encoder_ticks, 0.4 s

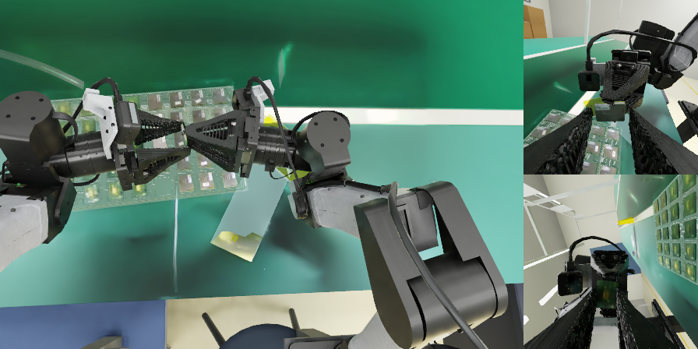R joints 14 112 40 76 -68 107, 338 19 153, 13 99 1, -21 4 -98, 24. L joints -5 98 38 42 71 7, 334 40 151, 21 -97 -10, -95 -23 19, 43. Camera 131 -2 712, 26 -13 -96, -4 -99 12
2211,3320,2506,2912,1270,3260,24,1992,3163,2475,2520,2859,2133,43

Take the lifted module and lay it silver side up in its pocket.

2211,3320,2506,2912,1270,3260,13,1993,3155,2470,2516,2861,2131,44
